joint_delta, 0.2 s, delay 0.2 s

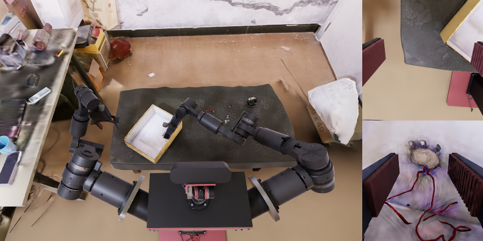R joints -32 107 68 -39 27 68 -22, 436 159 32, 10 29 -95, 95 -33 0, 52. L joints 50 71 -97 -112 -48 142 -50, 383 467 245, 2 -2 -100, 4 -100 2, 86. Camera -170 39 1327, 48 2 -88, -1 -100 -2

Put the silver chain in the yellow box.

R577461513359537691568501
